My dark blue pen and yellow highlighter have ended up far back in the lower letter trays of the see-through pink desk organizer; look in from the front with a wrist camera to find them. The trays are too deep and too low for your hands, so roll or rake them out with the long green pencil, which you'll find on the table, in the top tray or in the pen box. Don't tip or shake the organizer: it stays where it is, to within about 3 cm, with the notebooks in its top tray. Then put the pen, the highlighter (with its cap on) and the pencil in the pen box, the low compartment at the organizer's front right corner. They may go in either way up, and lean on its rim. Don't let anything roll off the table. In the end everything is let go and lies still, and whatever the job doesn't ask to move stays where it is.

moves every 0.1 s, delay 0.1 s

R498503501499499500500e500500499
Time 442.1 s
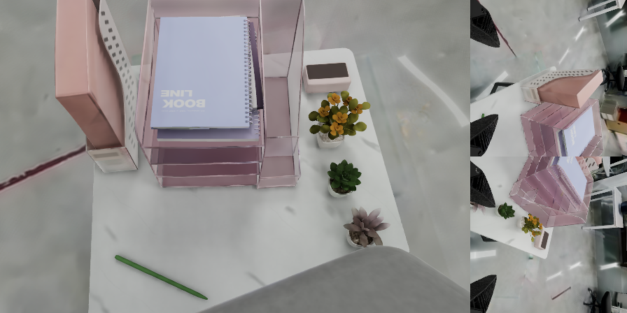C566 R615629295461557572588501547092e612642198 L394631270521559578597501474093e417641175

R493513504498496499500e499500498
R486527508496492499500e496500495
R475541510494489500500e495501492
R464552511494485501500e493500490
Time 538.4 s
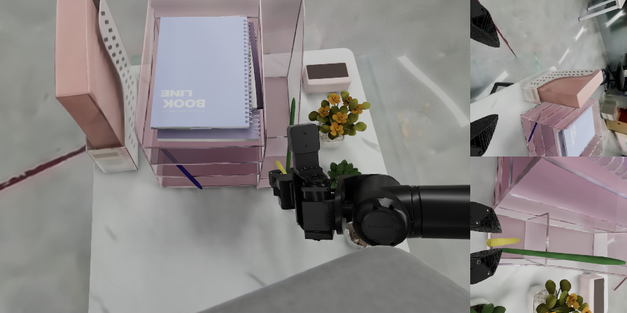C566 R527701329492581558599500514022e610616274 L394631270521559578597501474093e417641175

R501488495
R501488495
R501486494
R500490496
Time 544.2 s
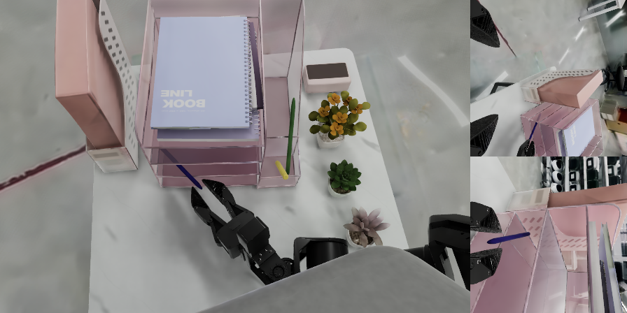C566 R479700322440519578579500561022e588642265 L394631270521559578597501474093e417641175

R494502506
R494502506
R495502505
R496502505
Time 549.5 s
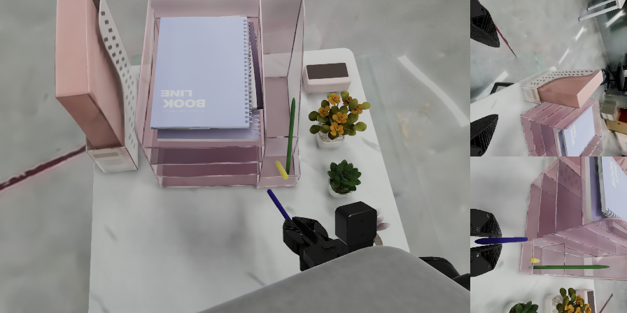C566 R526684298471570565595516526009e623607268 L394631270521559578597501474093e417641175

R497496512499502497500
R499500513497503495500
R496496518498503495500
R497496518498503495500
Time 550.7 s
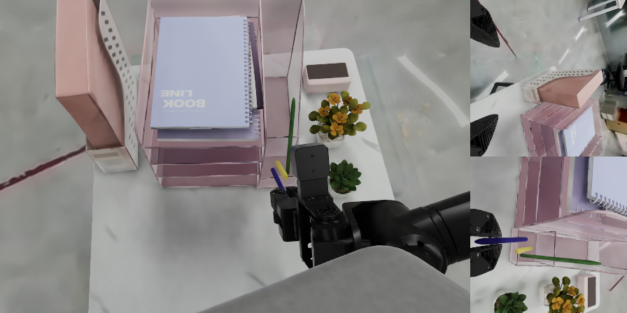C566 R523683313490580559599501515009e610601281 L394631270521559578597501474093e417641175

R499510511e491496507
R499508508499500499500e492495507
R500509509
R499511510
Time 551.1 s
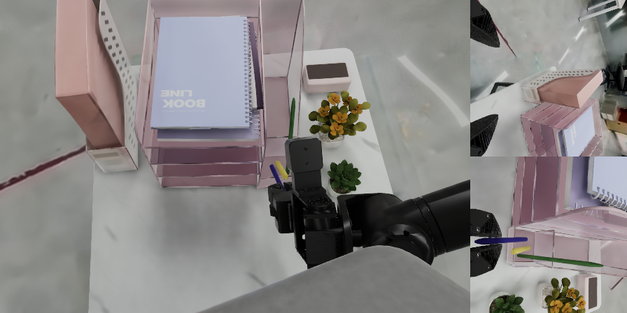C566 R523687317492581558599500514009e607601283 L394631270521559578597501474093e417641175

R500512508
R500513506
R499513507
R499512507
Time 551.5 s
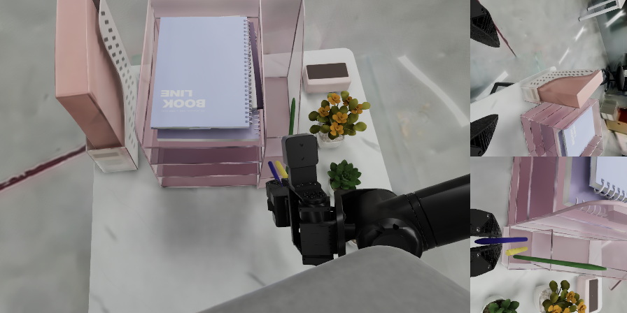C566 R522691320492581558599500514009e605602284 L394631270521559578597501474093e417641175

R500513508
R500514508
R500513507
R499513506
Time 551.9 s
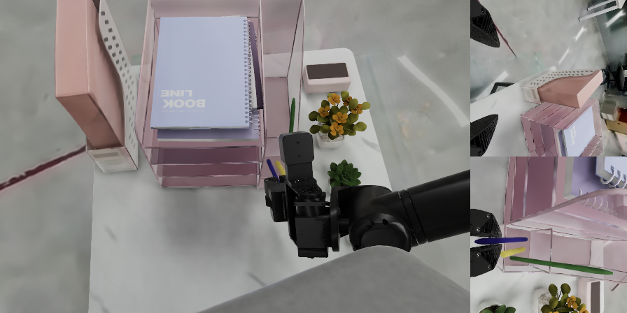C566 R522696323492581559599500514009e604604284 L394631270521559578597501474093e417641175

R499513507
R500511506
R500506503500500500514
R500503500500500500512
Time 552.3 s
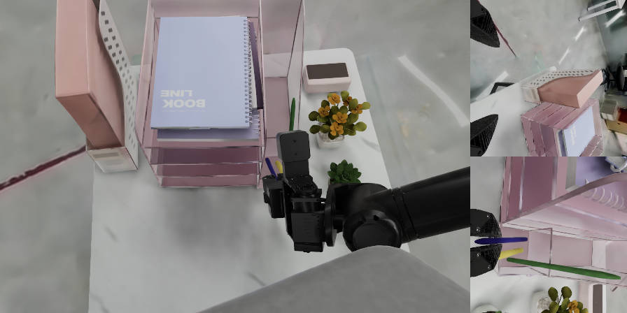C566 R522699326492581559599500514010e602605285 L394631270521559578597501474093e417641175

R500501500500500500509
hold
hold
hold
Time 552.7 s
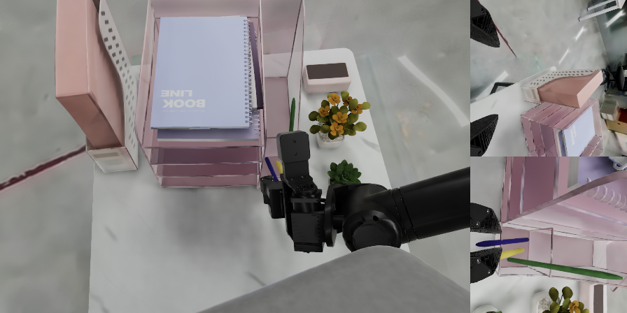C566 R522700325492581558599500514019e602605284 L394631270521559578597501474093e417641175

hold
R500495497
R500490494
R500489495
R500488496500500500505
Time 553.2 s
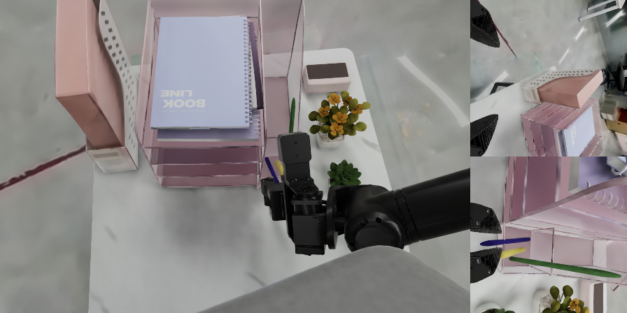C566 R522698324492581558599500514020e603604284 L394631270521559578597501474093e417641175

R500486495500500500505e502491502
R500485494
R501486493
R502487492
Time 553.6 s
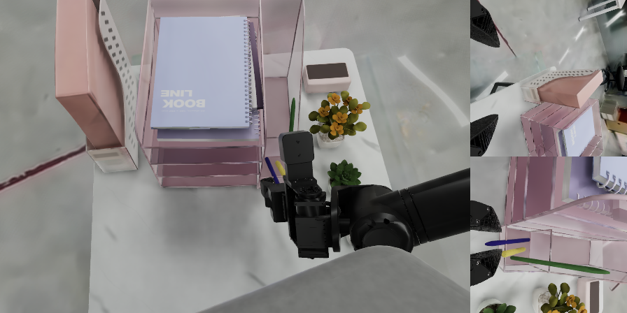C566 R522693322492581558599500514024e604602285 L394631270521559578597501474093e417641175

R501491495
R502491496500500501540
R503489494500500500540
R504487493501500500530
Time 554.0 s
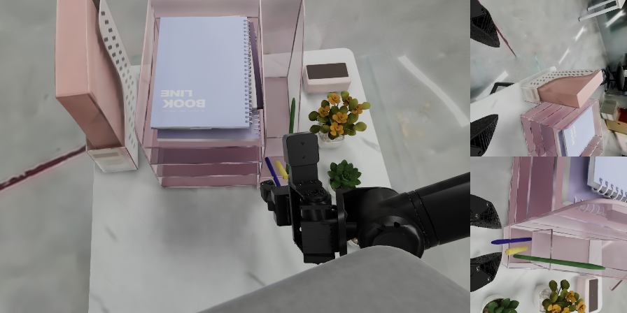C566 R523689319492581558599500514043e606600284 L394631270521559578597501474093e417641175

R503486493501500500513
R504487492e504488500
R502491495e501489501
R503492495500500500527
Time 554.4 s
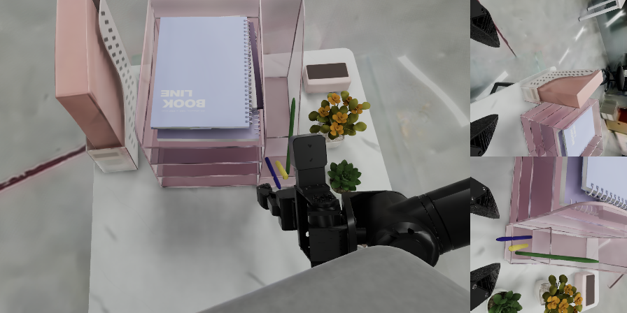C566 R525684316492581559599500513065e608597283 L394631270521559578597501474093e417641175

R504490493500500500527
R504491494500500500520
R502495497500500500508
R501498499
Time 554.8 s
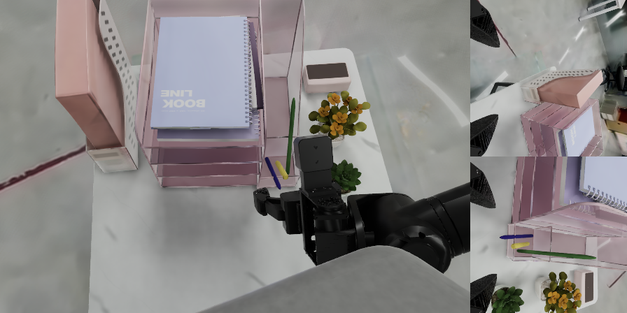C566 R526681314492581559599500513091e609595283 L394631270521559578597501474093e417641175

hold
hold
hold
hold
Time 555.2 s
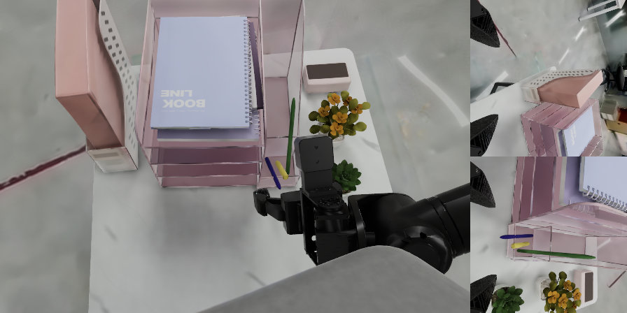C566 R526681314492581559599500513092e610595283 L394631270521559578597501474093e417641175

hold
hold
hold
hold
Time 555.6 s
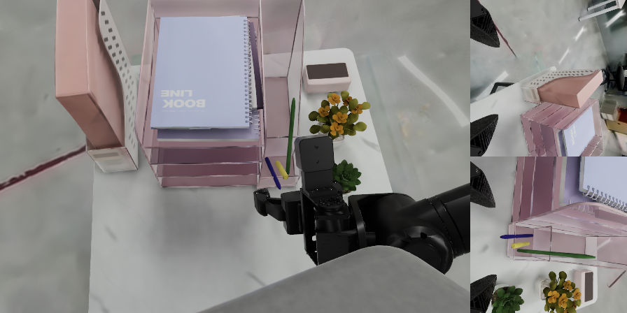C566 R526681314492581559599500513092e610595283 L394631270521559578597501474093e417641175

hold
hold
hold
hold
